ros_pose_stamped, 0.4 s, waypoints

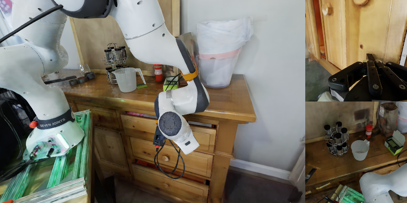R 523 -91 -162, 46 54 -71, 47 53 71, 0. Camera 220 -598 344, 26 85 -46, 94 -33 -9
pose: {position: {x: 0.5231, y: -0.0908, z: -0.1621}, orientation: {x: 0.323, y: 0.866, z: 0.360, w: 0.130}}
gripper: {position: 0.0005}

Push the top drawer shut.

pose: {position: {x: 0.5449, y: -0.0771, z: -0.1750}, orientation: {x: 0.334, y: 0.863, z: 0.355, w: 0.134}}
gripper: {position: 0.0000}
